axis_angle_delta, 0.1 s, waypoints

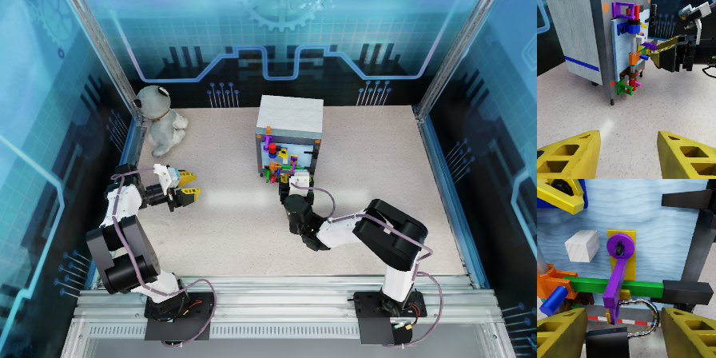R 361 -39 134, 99 2 -16, 2 -100 -1, 50. L 306 259 190, 42 -88 -21, -90 -43 0, 40. Camera -151 34 984, 51 1 -86, 0 -100 -1

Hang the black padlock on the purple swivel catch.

right position: -0.1 0.3 -0.7; rotation: -0.95 0.17 -0.27 0.9; gripper: 0.8
left position: 0.0 0.0 0.0; rotation: -0.25 -0.82 -0.51 0.6; gripper: 4.0
